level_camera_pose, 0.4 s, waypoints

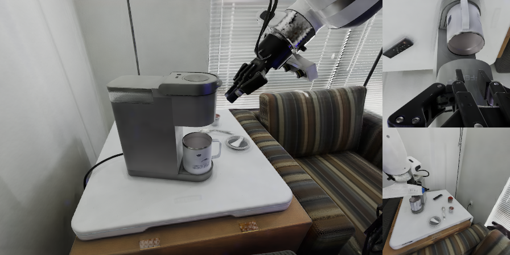R 105 179 469, -63 77 -3, 3 -2 -100, 25. Camera 432, -1 51 86, 100 1 0
R526545367437577497503498400025

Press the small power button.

R516519367452588505489500401003
